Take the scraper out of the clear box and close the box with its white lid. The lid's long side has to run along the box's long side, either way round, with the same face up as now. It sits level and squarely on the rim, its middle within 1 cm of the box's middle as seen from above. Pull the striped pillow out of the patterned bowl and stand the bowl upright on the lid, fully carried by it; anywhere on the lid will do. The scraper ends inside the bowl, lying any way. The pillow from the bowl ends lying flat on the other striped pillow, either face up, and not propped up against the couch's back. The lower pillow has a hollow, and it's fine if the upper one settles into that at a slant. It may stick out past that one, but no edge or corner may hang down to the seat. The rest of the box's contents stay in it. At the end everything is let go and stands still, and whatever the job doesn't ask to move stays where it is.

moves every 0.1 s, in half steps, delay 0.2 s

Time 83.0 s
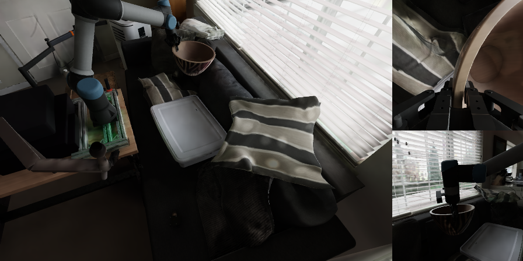C550 R462679590518597485595479475013

R557552293486566503490
R537538342490550502490
R522524395494534501490
R510510441496518501490
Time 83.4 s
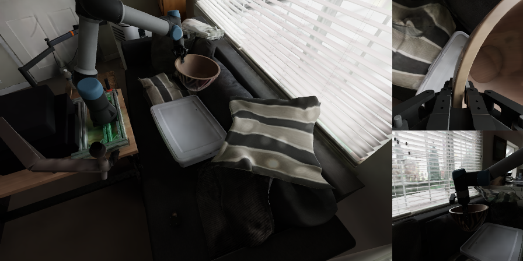C550 R472686564511596475583478450013

R505504468498510500490
R502500483
R500498492
R499496494
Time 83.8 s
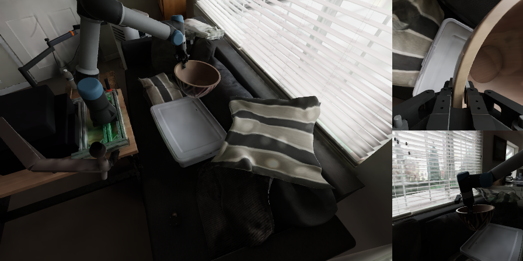C550 R474689554507596472578477441013

R500496498
hold
hold
hold
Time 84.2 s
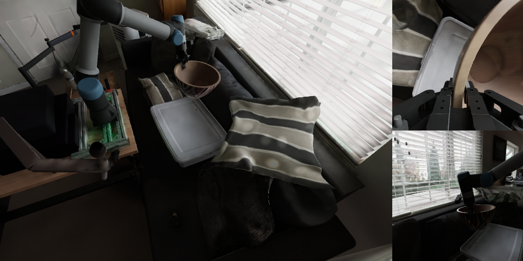C550 R474688553507596472577477441013

R522516471500512498490
R571558392496544493490
R620610283493586487490
R609606296493580487490
R583586335494564491490
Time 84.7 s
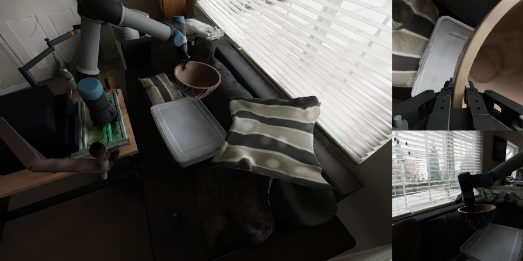C550 R477690549506596471573476436013

R582608284492580490490
R573622244489594488490
R558606278490580490490
R543598296490574490490
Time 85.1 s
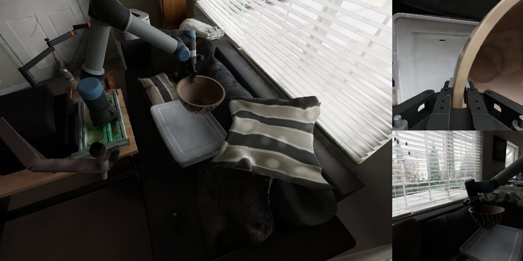C550 R490701525501594467547471417013

R521568364492548493490
R510546416495530497490
R502530454498516498490
R499520478500508500490
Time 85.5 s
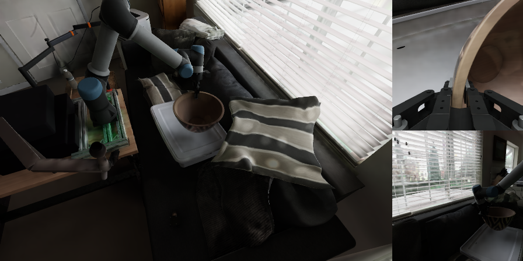C550 R496712501495593464518466408013

R498514490
R497512495
R498510498
R498508500
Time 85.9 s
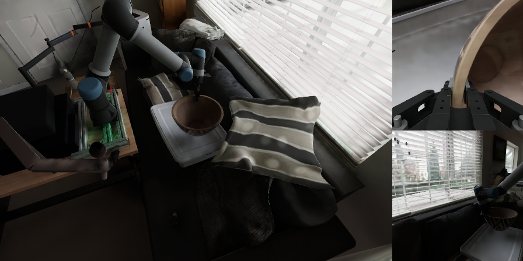C550 R497714496494593464513465407013

R498504500
hold
hold
hold
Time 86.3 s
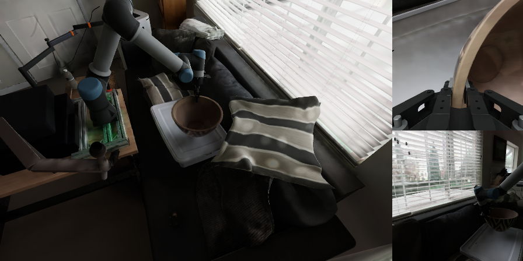C550 R496715496493593464513465407013

hold
R502524502
R502570502498500498490
R500594502
R500584500
R498560500
R498536500
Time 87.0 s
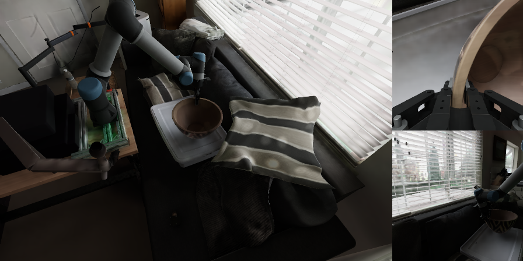C550 R496721496494593464513465407013

R498518502
R498508502
R498504502
hold
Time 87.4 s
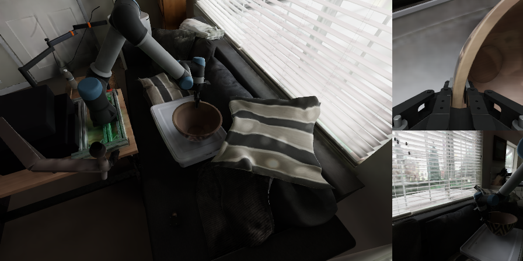C550 R496727496494593464513465407013

hold
hold
R500498500498500500540
R500498500498502500540
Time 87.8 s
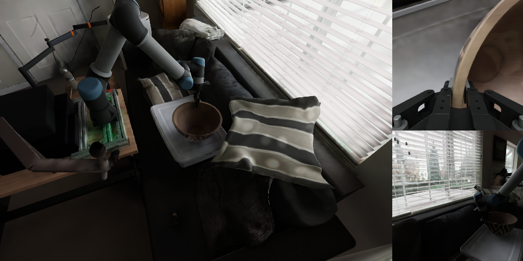C550 R496727496494593463513464407013

R500498500498502500540
R502498500500502500540
R502500500500500500540
R502500502502500500535
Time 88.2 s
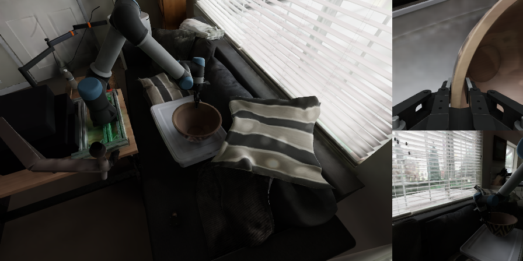C550 R496727496494592462512463408026

R500502500502500500521
R500502500502500500515
R500502500500500500512
hold
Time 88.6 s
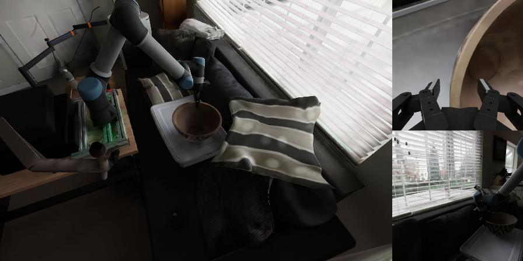C550 R496727496494592462512463408060

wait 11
R498490502505504497500
R495468505513516487500
R490430510529532473500
R483384518548552457500
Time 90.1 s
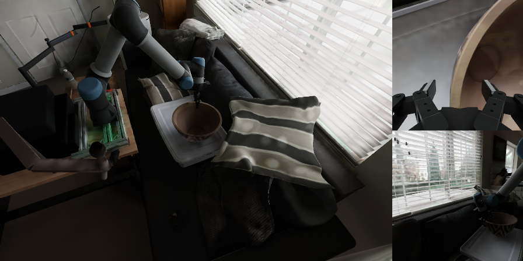C550 R496727496494593463512464408068

R473340526565568443500
R461300535582580433500
R446270543595586428500
R427252551603584426500
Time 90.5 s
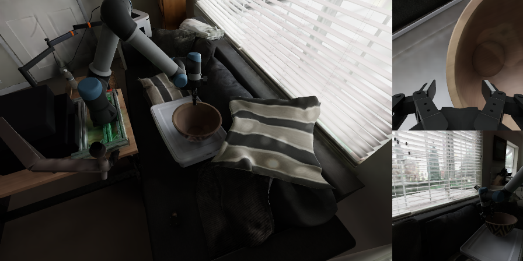C550 R494716498502598479489480403068

R439304540582564443500
R425306543582556445500
R416314545579548450500
R406322547578542452500
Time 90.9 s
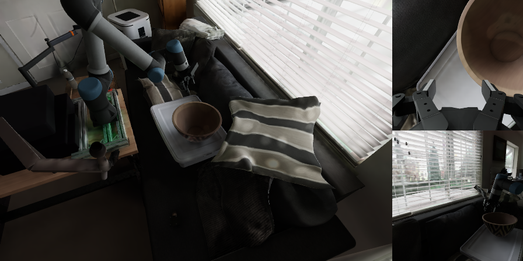C550 R487690503529595512457524413068

R405340545571534458500
R422376538556524465500
R444416527536514478500
R467450516521508485500
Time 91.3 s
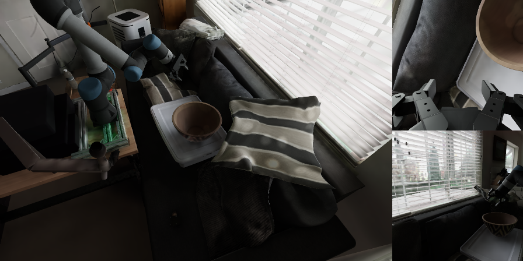C550 R477670508550580532451557434068

R481472508510502492500
R491484504505500495500
R497490503
R498494502
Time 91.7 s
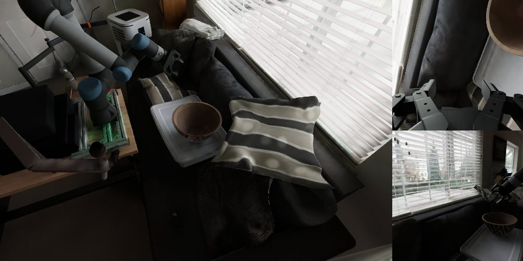C550 R472662511557572538452568444068

R500494500
R500496500
hold
hold
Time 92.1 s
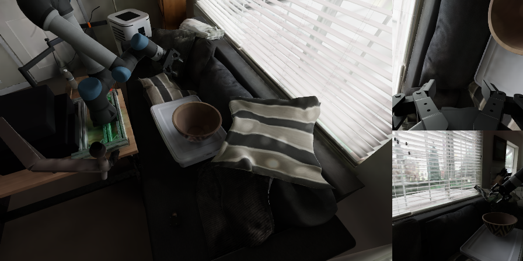C550 R471661511558571539453569444068

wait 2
R508504492500504502500
R528512469502514508500
R561524433505528513500
R600542386507546523500
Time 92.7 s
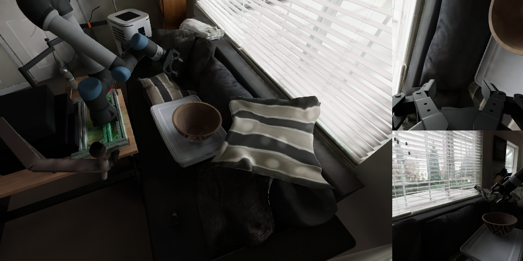C550 R472661511558571539453569445068

R635562331511564530500
R661588274514582538500
R630574308513568530500
R637598263516580533500
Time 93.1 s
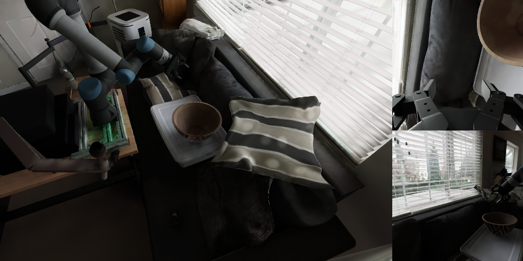C550 R482665499558575532440566455068

R596576321511560524500
R602604265515578530500
R575584318511560522500
R579620251515580530500
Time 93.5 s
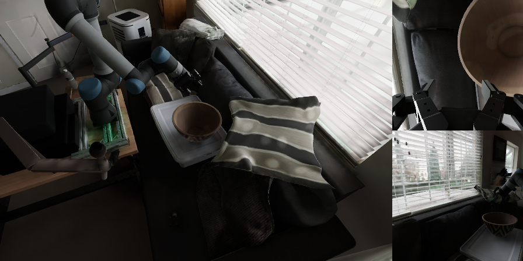C550 R498675474556581519421559480068

R557596303511562522500
R552636235514582528500
R536608291511564522500
R522652227514584528500
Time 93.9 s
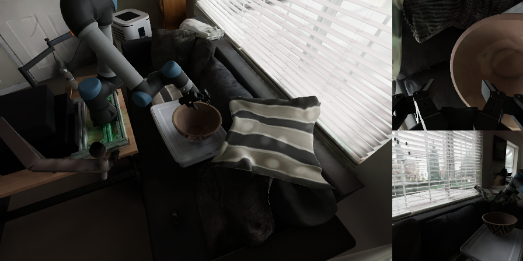C550 R507687448550586507414550507068

R511620287511566522500
R490664228514586526500
R487630290511566520500
R459672237513586524500
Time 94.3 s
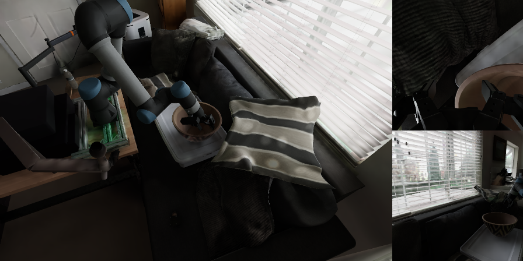C550 R511702420542591498416540536068

R462636297510566518500
R430676253511582522500
R439638315508564519500
R407676279511578522500
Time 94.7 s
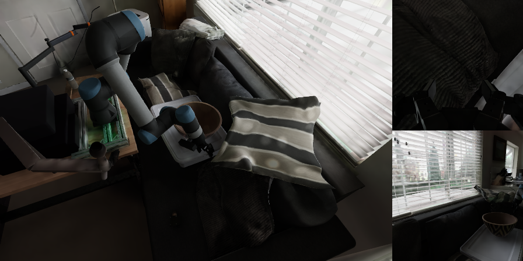C550 R508719391532594491428531562068

R423636335508560517500
R391668309510572518500
R412630360507554515500
R386656343508564517500
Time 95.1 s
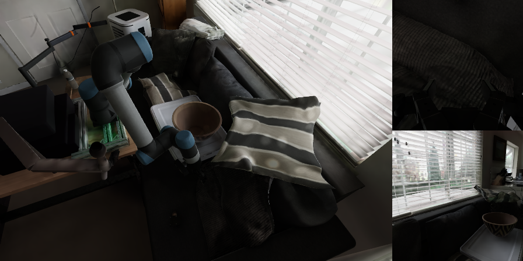C550 R499738367521597486447523582068

R367668341508568517500
R391636374505556515500
R384638382505556515500
R393622403505548513500
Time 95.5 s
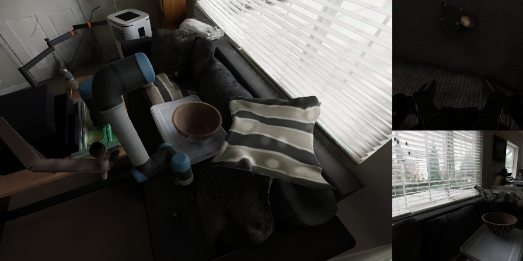C550 R486755348511598485469517593068

R412600425504538509500
R436572449502528508500
R459546470501516504500
R478526484501510504500
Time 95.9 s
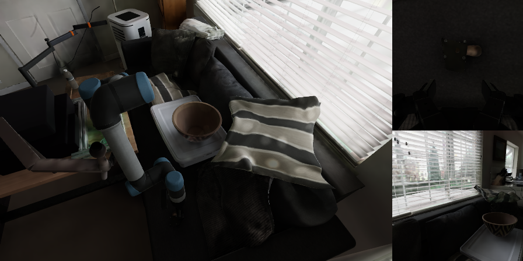C550 R474769336503599486487514598068

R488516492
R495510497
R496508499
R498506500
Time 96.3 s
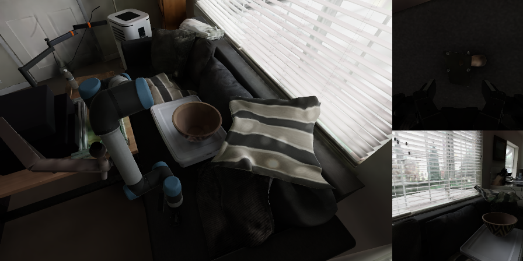C550 R470773333501599486492514599068

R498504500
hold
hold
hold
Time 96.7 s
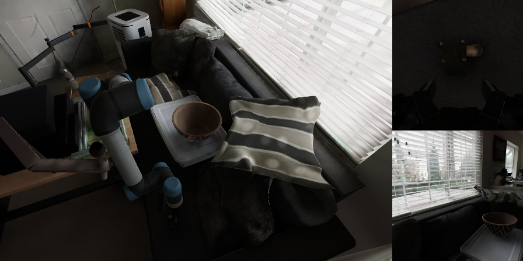C550 R470774333500599486493514599068

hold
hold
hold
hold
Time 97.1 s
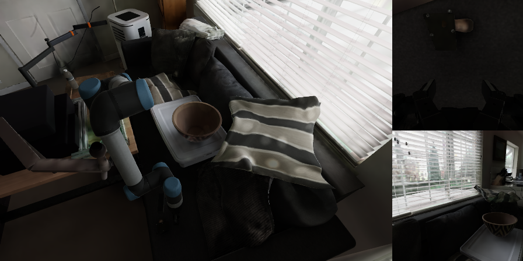C550 R470774333500599486493514599068

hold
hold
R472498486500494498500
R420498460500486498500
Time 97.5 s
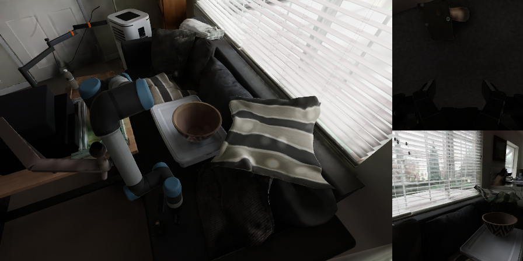C550 R470774333500599486493514599068

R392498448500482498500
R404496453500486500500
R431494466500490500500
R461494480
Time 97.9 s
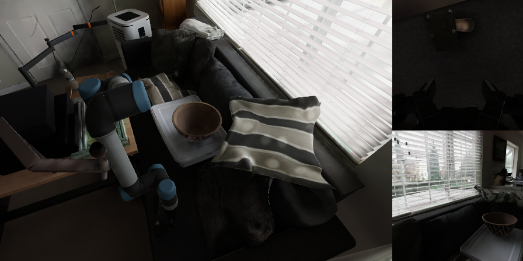C550 R463774330501599487489513598068

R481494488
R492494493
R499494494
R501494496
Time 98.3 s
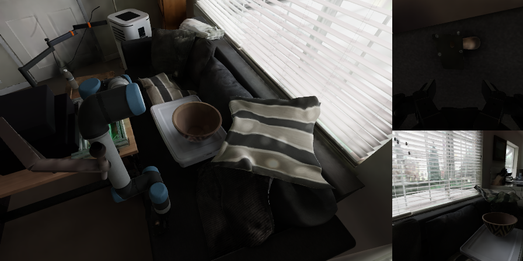C550 R456774327501599487486513598068

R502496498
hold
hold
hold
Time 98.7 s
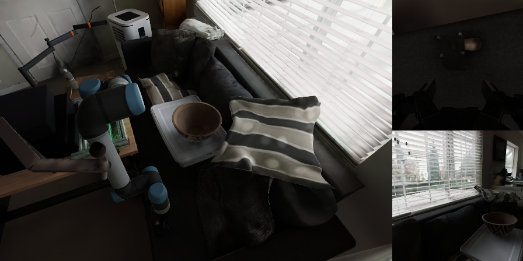C550 R456774326501599487486513598068

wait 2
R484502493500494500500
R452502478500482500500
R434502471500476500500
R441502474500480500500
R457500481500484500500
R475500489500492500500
